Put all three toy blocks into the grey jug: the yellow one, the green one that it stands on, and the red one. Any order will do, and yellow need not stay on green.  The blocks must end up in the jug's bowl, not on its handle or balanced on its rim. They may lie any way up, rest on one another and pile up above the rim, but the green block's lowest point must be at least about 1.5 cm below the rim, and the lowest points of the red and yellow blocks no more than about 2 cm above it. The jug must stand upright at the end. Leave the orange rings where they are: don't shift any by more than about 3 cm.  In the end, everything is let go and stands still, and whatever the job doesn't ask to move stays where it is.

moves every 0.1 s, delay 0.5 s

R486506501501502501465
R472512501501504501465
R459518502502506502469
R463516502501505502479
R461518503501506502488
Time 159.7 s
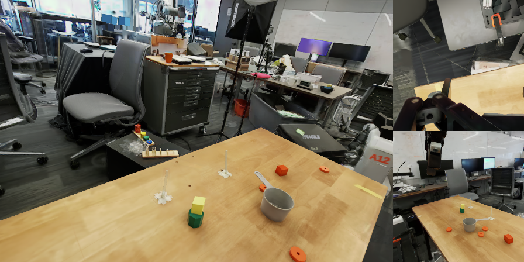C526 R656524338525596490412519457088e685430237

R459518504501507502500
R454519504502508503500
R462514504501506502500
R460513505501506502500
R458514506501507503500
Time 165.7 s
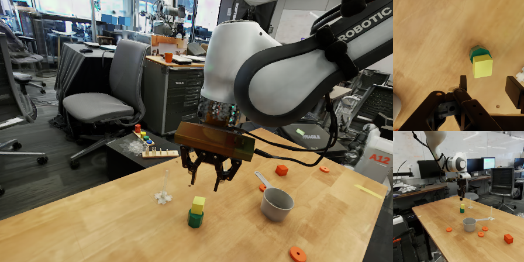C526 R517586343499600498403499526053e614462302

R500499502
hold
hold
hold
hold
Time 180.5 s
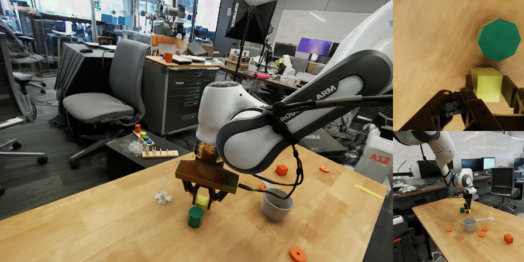C526 R520613354501600500403501526036e606482307

R501500499
R501499500
R501500500
R501500499
R501500499
R501500499
hold
R501494499
R501488499
R501488499
R501488499
R502491499
R502493498
R503495498
R502495498
R502495499
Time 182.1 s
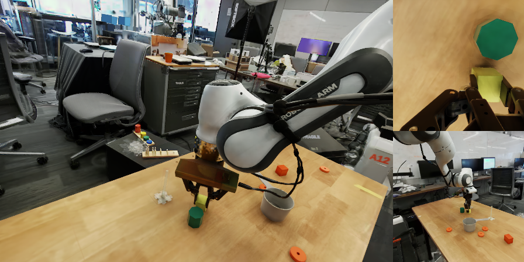C526 R519612354500600500403500526031e607481307

R502496499
R502497499
R502499499
hold
hold
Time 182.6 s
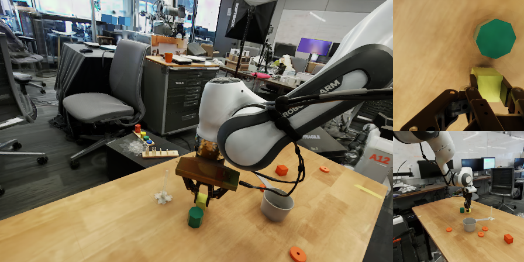C526 R519611354500600500403500526031e607480307

hold
hold
hold
hold
R502479499
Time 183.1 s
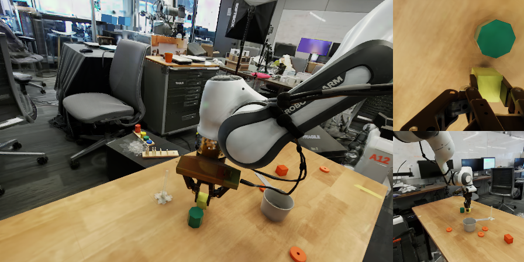C526 R520610354500600500403500526031e607479307

R505458497
R513441497500496500490
R521431497500493500490
R535443497499490500490
R546459498499488500490
R548476498498488500490
R550489498498488500490
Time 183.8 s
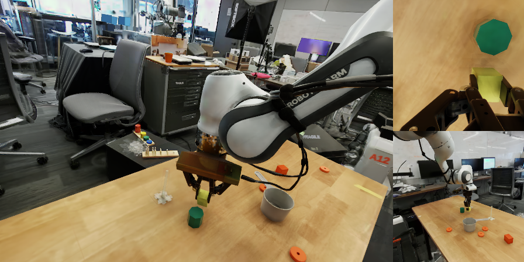C526 R520605354501600500403501526030e609476306

R549495499499488501490
R543498500500488503490
R543498500500488503490
R544497500501488503490
R543496500501488503490
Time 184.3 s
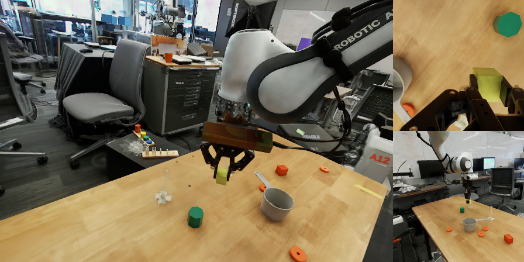C526 R531587355503600500402503517030e618460304

R544496500501487503490
R543496500501487503490
R540496501501488503490
R530496501502490503490
R522501501502491504490
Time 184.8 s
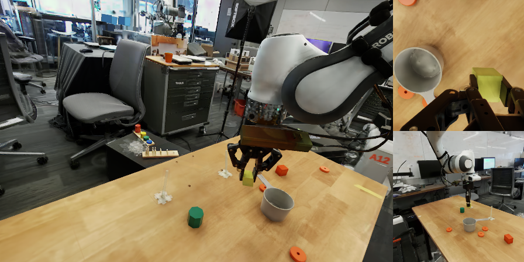C526 R549587356504600499400504507030e626451304

R515505501502491504490
R511508502502492503490
R508508503502492503490
R505506504502493503490
R503505506502493503490
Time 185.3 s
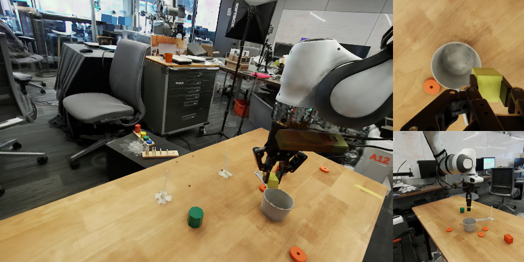C526 R565587356504600498400504497030e634445303

R502505506503493503490
R502505507503493503490
R502506507503494502490
R501504507503494502490
R498503508503495502490
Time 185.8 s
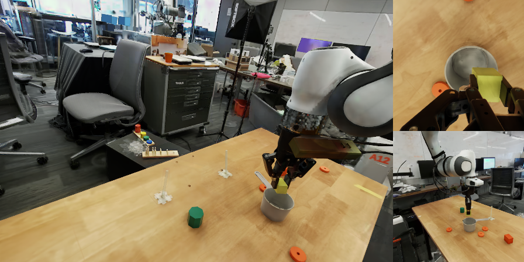C526 R571590355503600497400503492030e636444303

R497501508503495502490
R496501509503495502490
R496501509503495502490
R496501509503495502490
R496501507502496502490
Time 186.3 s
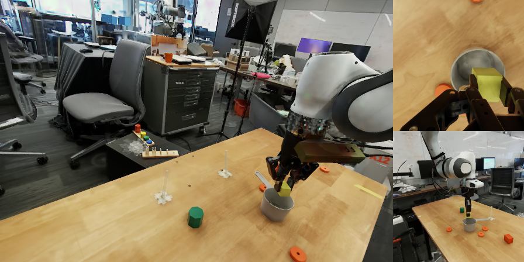C526 R573592355503600497401502489030e636444303

R496502504501498502490
R497502501
R498503500
R498502499
R499502500
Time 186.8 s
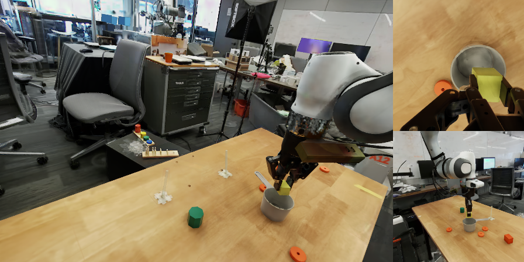C526 R573592356502600499401502487030e636444304

hold
hold
hold
hold
R503512499
